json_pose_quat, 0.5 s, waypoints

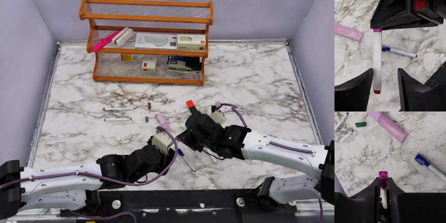R 203 -18 132, 59 34 -73, -37 -69 -62, 11. L 141 33 124, 59 -64 -49, -69 -72 12, 39. Camera -159 46 962, 49 -1 -87, -2 -100 0
{"right": {"position": [0.203, -0.018, 0.132], "rotation": [0.272, -0.886, 0.284, -0.246], "gripper": 0.011}, "left": {"position": [0.141, 0.033, 0.124], "rotation": [0.233, 0.813, -0.294, 0.446], "gripper": 0.039}}

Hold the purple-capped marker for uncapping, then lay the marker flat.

{"right": {"gripper": 0.000}, "left": {"position": [0.146, 0.038, 0.115], "rotation": [0.215, 0.814, -0.295, 0.451], "gripper": 0.040}}
